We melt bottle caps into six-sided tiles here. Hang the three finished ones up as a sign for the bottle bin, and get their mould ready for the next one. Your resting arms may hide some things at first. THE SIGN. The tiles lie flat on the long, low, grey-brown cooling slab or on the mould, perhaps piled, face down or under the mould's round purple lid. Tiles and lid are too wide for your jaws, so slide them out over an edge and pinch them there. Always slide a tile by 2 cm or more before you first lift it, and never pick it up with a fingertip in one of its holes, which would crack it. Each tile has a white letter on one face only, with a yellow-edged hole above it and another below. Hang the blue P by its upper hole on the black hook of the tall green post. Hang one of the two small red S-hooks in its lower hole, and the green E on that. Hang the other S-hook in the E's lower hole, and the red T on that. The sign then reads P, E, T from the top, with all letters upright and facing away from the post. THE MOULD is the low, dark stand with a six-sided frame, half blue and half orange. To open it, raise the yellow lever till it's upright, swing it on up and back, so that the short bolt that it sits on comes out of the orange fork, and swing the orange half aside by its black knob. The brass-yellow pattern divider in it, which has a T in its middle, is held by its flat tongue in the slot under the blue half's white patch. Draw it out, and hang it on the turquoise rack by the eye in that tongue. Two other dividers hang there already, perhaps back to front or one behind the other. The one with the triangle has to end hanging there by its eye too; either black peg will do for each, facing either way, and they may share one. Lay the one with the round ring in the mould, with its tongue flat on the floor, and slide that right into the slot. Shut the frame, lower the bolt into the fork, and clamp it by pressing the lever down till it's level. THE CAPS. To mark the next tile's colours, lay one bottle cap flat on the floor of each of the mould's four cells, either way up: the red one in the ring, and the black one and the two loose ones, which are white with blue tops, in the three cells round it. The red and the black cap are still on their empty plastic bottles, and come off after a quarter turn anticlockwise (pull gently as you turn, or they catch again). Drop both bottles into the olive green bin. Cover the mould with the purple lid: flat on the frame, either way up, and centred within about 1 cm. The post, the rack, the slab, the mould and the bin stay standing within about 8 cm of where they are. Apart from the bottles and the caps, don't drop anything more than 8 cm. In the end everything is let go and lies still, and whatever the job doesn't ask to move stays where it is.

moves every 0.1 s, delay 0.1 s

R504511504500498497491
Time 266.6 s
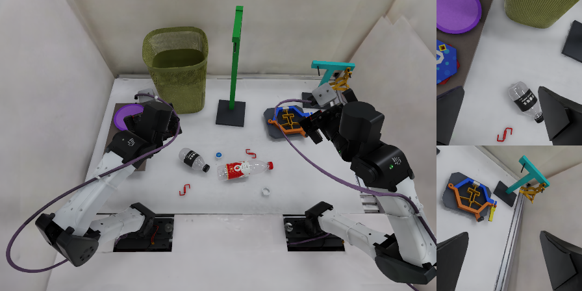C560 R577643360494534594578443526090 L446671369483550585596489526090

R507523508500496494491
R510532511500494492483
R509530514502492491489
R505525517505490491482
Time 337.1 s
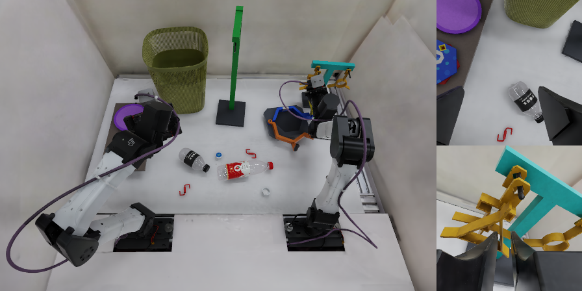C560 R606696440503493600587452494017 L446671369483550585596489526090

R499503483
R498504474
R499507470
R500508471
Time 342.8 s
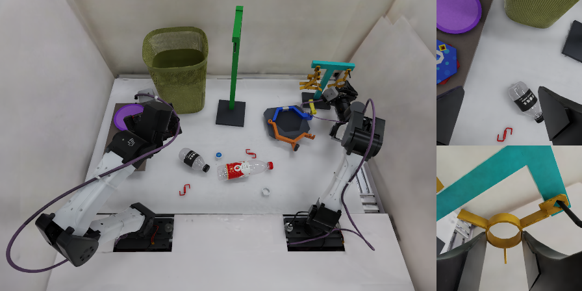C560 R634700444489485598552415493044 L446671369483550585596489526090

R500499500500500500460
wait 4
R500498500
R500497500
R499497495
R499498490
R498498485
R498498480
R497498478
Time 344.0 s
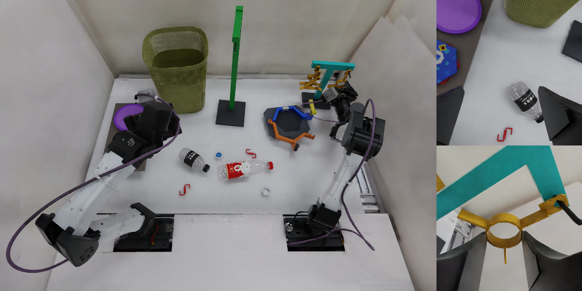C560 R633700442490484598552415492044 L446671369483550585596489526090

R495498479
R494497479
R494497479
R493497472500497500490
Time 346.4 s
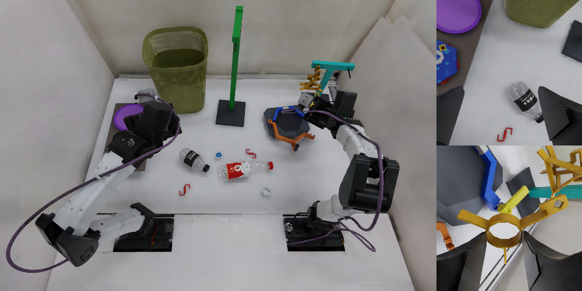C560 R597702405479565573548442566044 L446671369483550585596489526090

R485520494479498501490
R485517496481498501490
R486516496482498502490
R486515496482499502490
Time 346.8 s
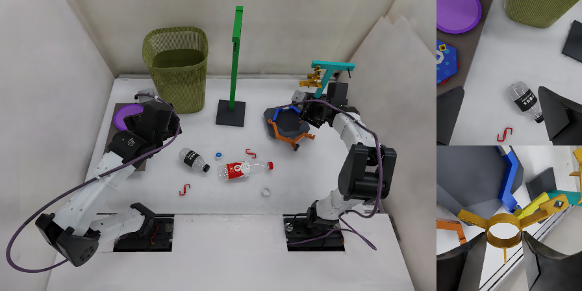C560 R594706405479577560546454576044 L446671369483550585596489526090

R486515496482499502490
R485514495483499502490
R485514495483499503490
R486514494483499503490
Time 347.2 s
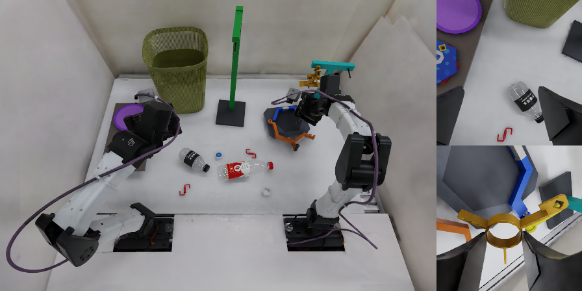C560 R590708406478585548544465583044 L446671369483550585596489526090

R486514495483500503490
R486513494483500503490
R486513493484500503490
R486512492484500502490
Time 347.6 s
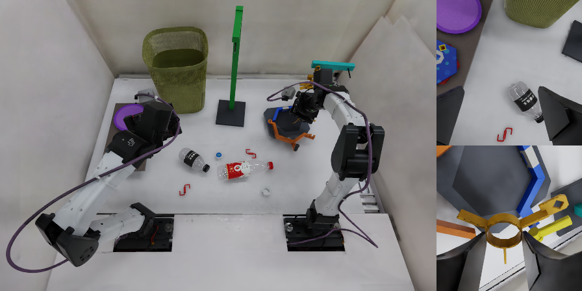C560 R587711407477590537543475587044 L446671369483550585596489526090

R487512492484500502490
R487512492484500502490
R487512492484500503490
R488512491484500503490
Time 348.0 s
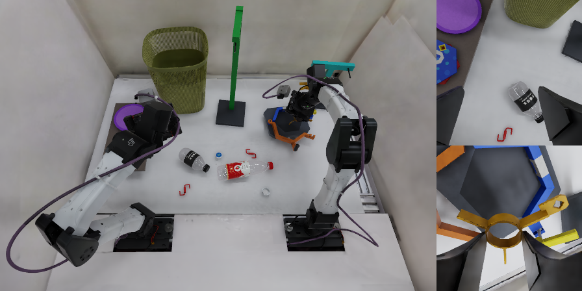C560 R584713408477594526542485590044 L446671369483550585596489526090

R488512490484500502490
R487512490484500502490
R487512489484500502490
R489514488486501502490
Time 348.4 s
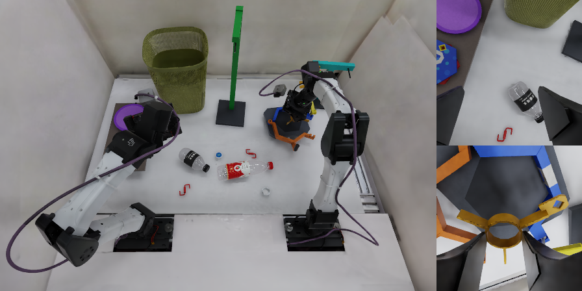C560 R581715409477596516540494591044 L445671369483550585596489526090

R493514487489501502490
R495515487491501502490
R495513490493501503490
R495515491493501503490
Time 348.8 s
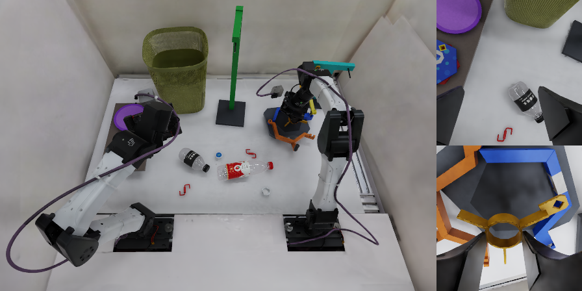C560 R581717408477597511540499592044 L446671369483550585596489526090

R495517491493501503490
R495516491493501503490
R495513492494501503490
R494511492495501503490
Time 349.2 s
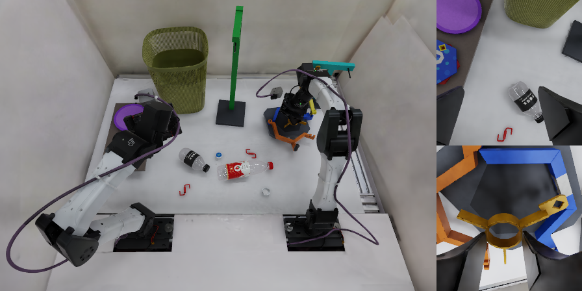C560 R581719408477597509540501592044 L446671369483550585596489526090

R495509492495501503490
R495509492495501503490
R494509492495501503490
R494509492496501503490
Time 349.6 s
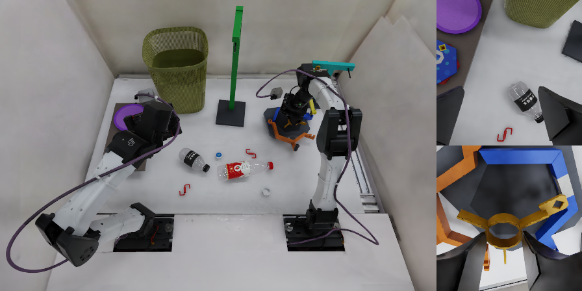C560 R581720408477597509540501591044 L446671369483550585596489526090

R495508492496501503490
R495506493496501503490
R495503496498500502490
R496501497
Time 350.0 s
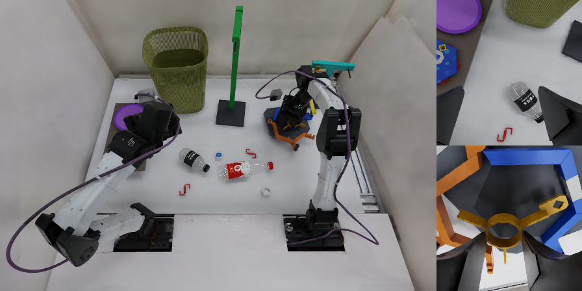C560 R580722407476597506541505591044 L446671369483550585596489526090

R498500498
R499499498
hold
hold
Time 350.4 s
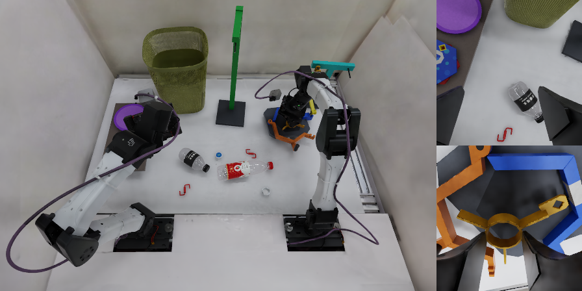C560 R579722406475597506541505591044 L446671369483550585596489526090

hold
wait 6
R502502501
R502506501
R502509502
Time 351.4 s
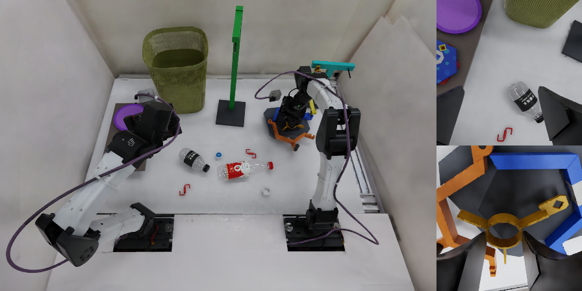C560 R579723405475597504541507591044 L446671369483550585596489526090

R503510504
R503507507
R503506508503500500490
R502506509503500500490
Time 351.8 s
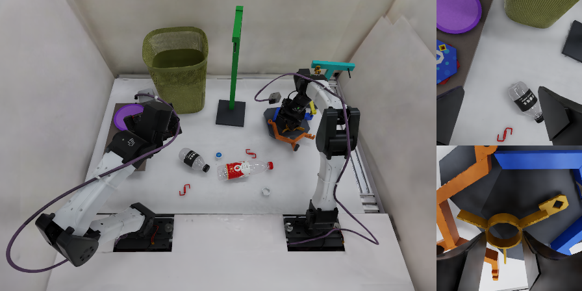C560 R579725404475597503541508591044 L446671369483550585596489526090

R502507508
R502508508
R502508509
R502506512
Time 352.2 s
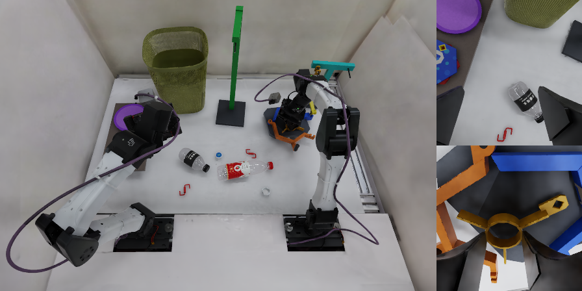C560 R579725405475597504541507591044 L445671369483550585596489526090

R502506512
R502504512
R502502511
R502502510
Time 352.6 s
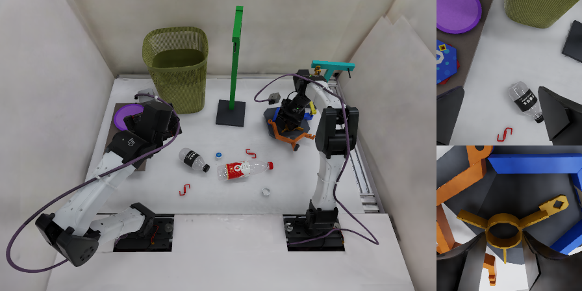C560 R579726405475597504541507591044 L446671369483550585596489526090

R502502510
R502502510
R502502509
R501502506
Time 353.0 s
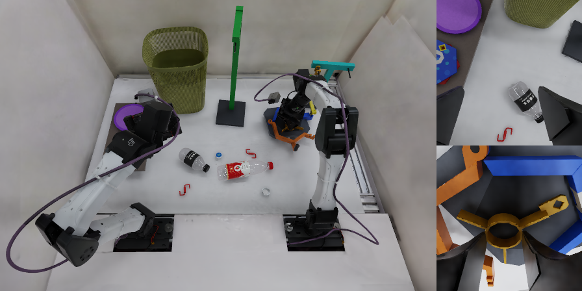C560 R579727407475597505541506591044 L446671369483550585596489526090

R501501503
hold
hold
hold
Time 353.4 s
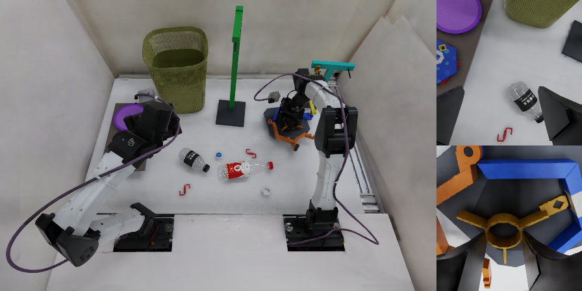C560 R579727408475597506541505591044 L445671369483550585596489526090

hold
R500501501500501499490
R500501502
R500501503
R501501503500502499490
R502501502500504499490
R502501502499506499490
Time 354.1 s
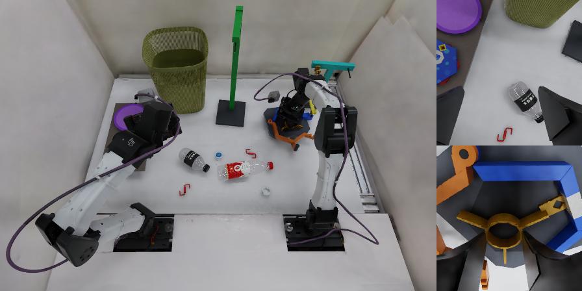C560 R579727409475597506541505591044 L445671369483550585596489526090

R502501502499506499490
R501501503500505499490
R501501502500501499490
R502501502500498499490
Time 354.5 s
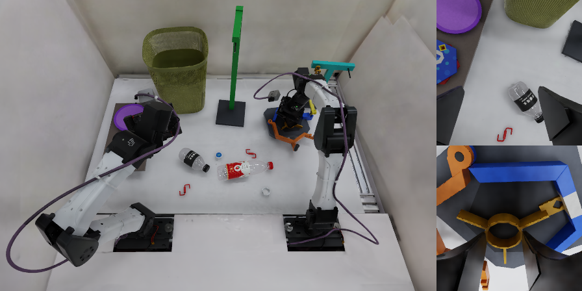C560 R579727409475597507543505590044 L445671369483550585596489526090

R502501503500495499490
R502501503500493499490
R501501503500495499490
R501501502500498499490
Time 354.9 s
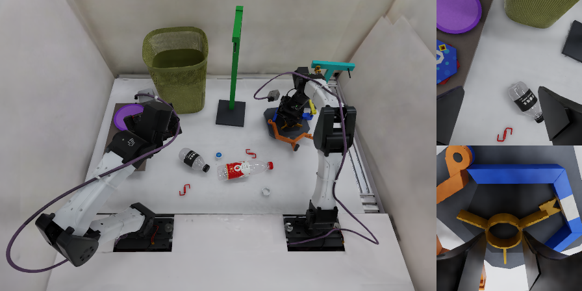C560 R579727411475597506539504592044 L445671369483550585596489526090

R500500502500501500490
R500500502500503500490
R500500503500503500514
R500501502500503500506
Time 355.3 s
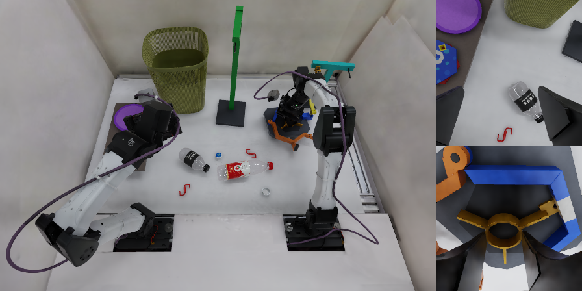C560 R579727411475597506539504592044 L445671369483550585596489526090

R500501502500502500505
hold
R500496504
R500496507
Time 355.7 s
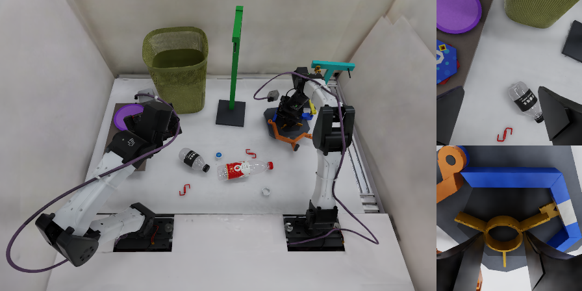C560 R579728412475597506539505592049 L445671369483550585596489526090

R500496508
R499496506
R499496504498502500500
R499496503498502500500
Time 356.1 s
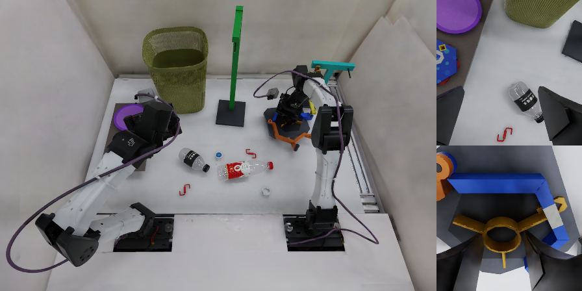C560 R579728415475597507539504592049 L445671369483550585596489526090

R499496503
R499495503
R499495503
R499495503
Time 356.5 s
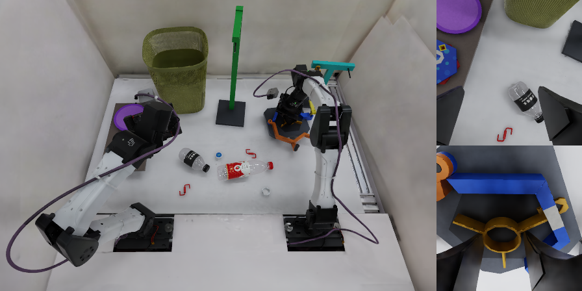C560 R579728415475597505540506592049 L445671369483550585596489526090

R499495503
R499496503
R499496503
R500497503
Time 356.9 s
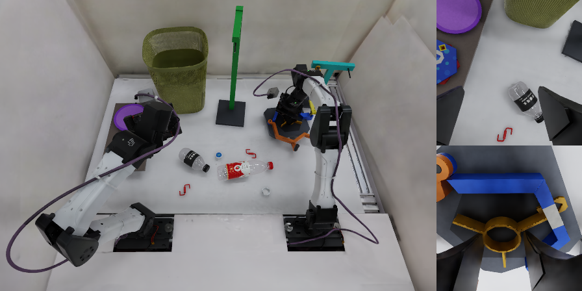C560 R579728415475597505541506591049 L445671369483550585596489526090

R500497503
R500497503
R500497503
R500498503
R500498503
R500498503
R500498503
R500498503
R500498502
R500498502
R500498502
R500498502
R500498501
R500498499
R500499499501500499511
R500499499501500499511
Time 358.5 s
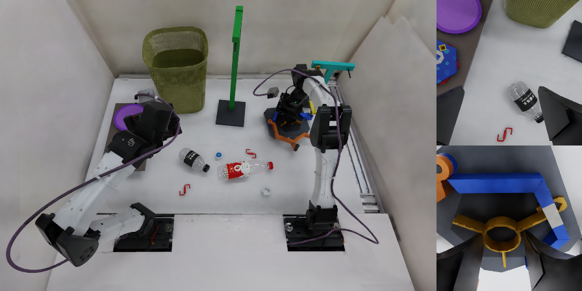C560 R579728415475597505541506591052 L445671369483550585596489526090

R500499498501500499509
R501499495
R501499494
R502499494
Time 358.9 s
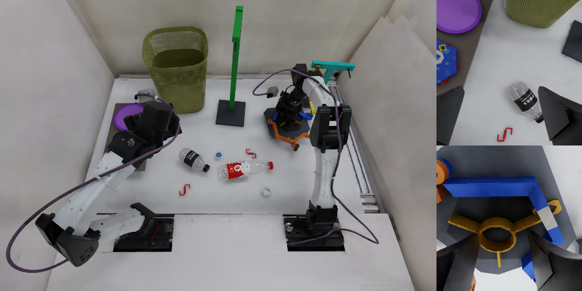C560 R579728416475597507541504591061 L445671369483550585596489526090

R501490494
R501482494
R500475494
R500468493
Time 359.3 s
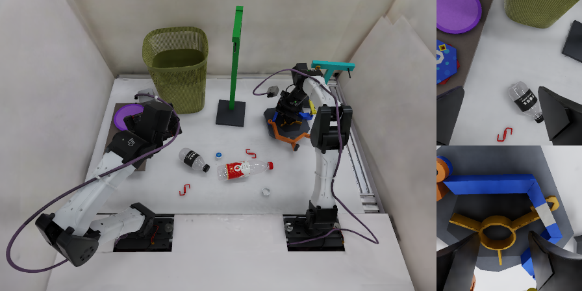C560 R579726416476597509541502591061 L445671369483550585596489526090

R500467493
R500470488495500500500
R500482476493502501500
R500493467491504502500
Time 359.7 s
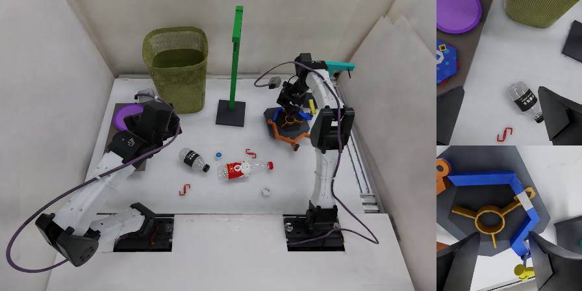C560 R579714420476596515541496591061 L445671369483550585596489526090

R499500461491506502495
R499500464493507503495
R498499470496508504493
R498499473497508504500
